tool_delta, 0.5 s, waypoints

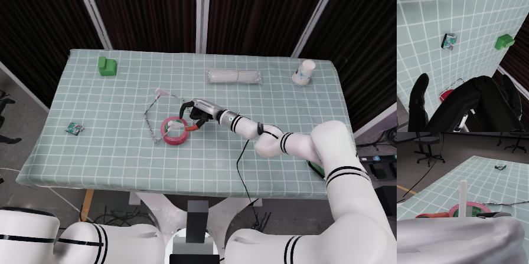R -35 778 422, -85 36 -39, -41 0 91, 43, tips -16 92 124, -26 128 146, -26 81 88, -40 81 72, -64 78 78. L -546 671 360, 43 74 51, -9 -53 84, 102, tips 34 72 136, 45 161 138, 40 80 82, 53 81 64, 67 81 50. Camera 865, 2 90 44, 100 -2 0

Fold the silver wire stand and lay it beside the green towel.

R500499522499500500499t500500500 L500500500
